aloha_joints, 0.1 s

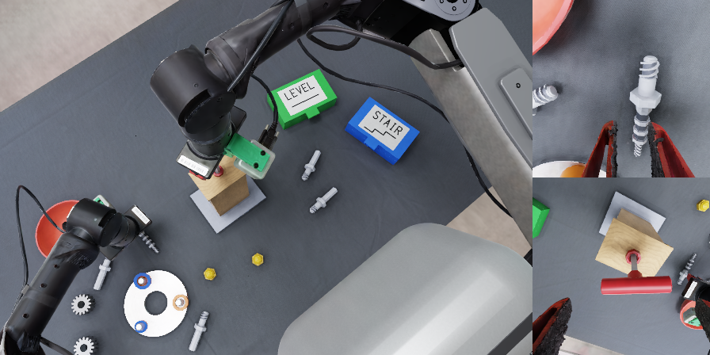R joints 58 173 -85 12 -92 -115, 437 -12 332, 6 -3 -100, -39 92 -5, 79. L joints -24 151 -91 21 79 -69, 493 209 49, 7 1 -100, 12 -99 -1, 25. Camera 222 61 919, 21 -17 -96, -63 -77 0
[-0.418, 2.628, -1.589, 0.363, 1.381, -1.203, 0.25, 1.018, 3.014, -1.484, 0.210, -1.612, -2.000, 0.79]

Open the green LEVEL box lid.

[-0.366, 2.662, -1.645, 0.394, 1.338, -1.172, 0.25, 1.104, 2.856, -1.182, 0.054, -1.614, -1.636, 0.76]
